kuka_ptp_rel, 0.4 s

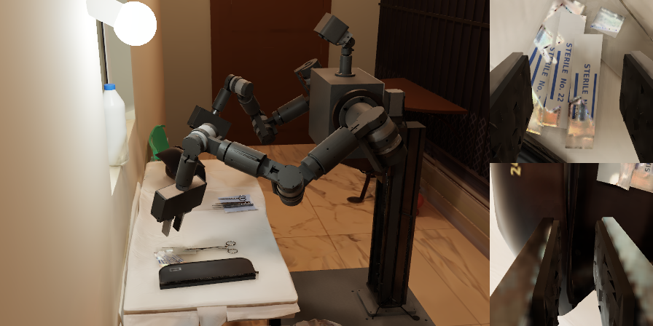R joints 148 -83 51 96 34 -103 -64, 505 -246 150, 48 23 -84, -77 -35 -54, 11. L joints -147 -73 133 -66 -52 85 17, 590 330 107, 24 -27 -93, -74 -67 1, 34. Camera 526 1775 833, -10 -93 -34, -99 10 0

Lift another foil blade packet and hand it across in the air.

R: PTP_REL {A1 8.45, A2 -19.54, A3 -10.45, A4 -15.37, A5 0.26, A6 21.03, A7 -7.74}
R: GRIP(10.0)
L: GRIP(33.1)
